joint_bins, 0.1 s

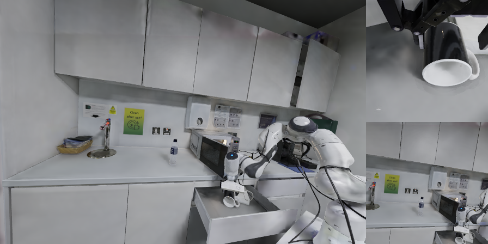R joints -40 43 65 -132 -77 120 128, 464 154 -99, 14 -32 -94, -76 -64 10, 76. Camera -28 909 466, 86 -50 -10, -49 -86 11

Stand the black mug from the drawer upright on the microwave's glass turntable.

125 129 128 127 127 133 128 255
